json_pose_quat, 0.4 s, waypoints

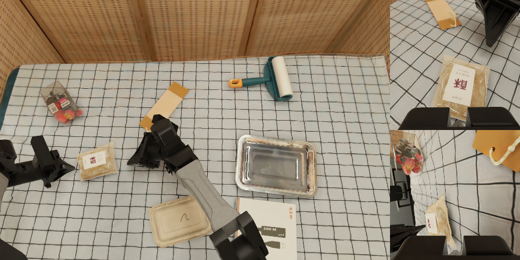R 457 198 40, 19 80 -56, -7 -56 -82, 0. L 435 382 39, 40 -65 -65, -84 -54 1, 0. Camera 244 -14 871, 37 1 -93, 2 -100 -1
{"right": {"position": [0.457, 0.198, 0.040], "rotation": [0.461, -0.881, 0.076, -0.068], "gripper": 0.000}, "left": {"position": [0.435, 0.382, 0.039], "rotation": [0.206, 0.798, -0.433, 0.365], "gripper": 0.000}}

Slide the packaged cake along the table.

{"left": {"position": [0.449, 0.368, 0.031], "rotation": [0.212, 0.799, -0.430, 0.363]}}
